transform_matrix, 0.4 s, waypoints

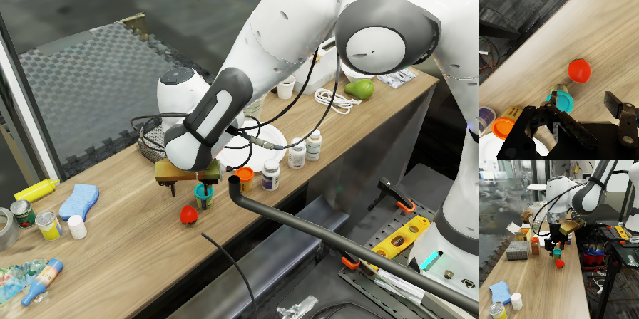R 529 280 81, 0 1 -100, 64 77 1, 68. Camera -88 680 912, 52 -48 -70, -68 -73 0
matrix: -0.766 0.642 -0.002 0.529 0.642 0.766 0.014 0.280 0.010 0.009 -1.000 0.081; gripper: 0.068

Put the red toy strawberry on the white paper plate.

matrix: -0.707 0.708 -0.002 0.512 0.708 0.707 -0.003 0.303 -0.001 -0.003 -1.000 0.071
